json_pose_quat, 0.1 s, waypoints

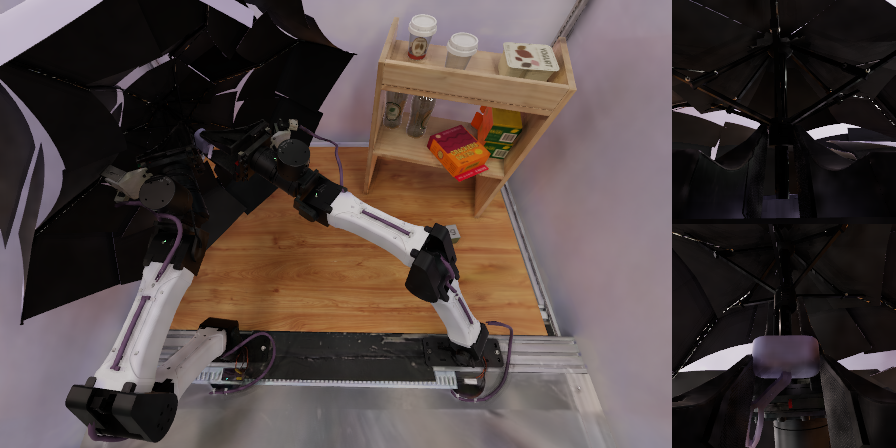R 319 274 435, 50 83 23, 2 26 -97, 48. L 339 334 448, 87 45 22, -16 -16 97, 19. Camera -114 13 855, 51 2 -86, 2 -100 -1
{"right": {"position": [0.319, 0.274, 0.435], "rotation": [0.767, -0.586, 0.201, -0.166], "gripper": 0.048}, "left": {"position": [0.339, 0.334, 0.448], "rotation": [0.384, 0.343, 0.523, 0.680], "gripper": 0.019}}

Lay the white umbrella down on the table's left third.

{"right": {"position": [0.324, 0.281, 0.427], "rotation": [0.758, -0.598, 0.201, -0.164], "gripper": 0.006}, "left": {"position": [0.340, 0.325, 0.448], "rotation": [0.399, 0.358, 0.509, 0.673], "gripper": 0.000}}
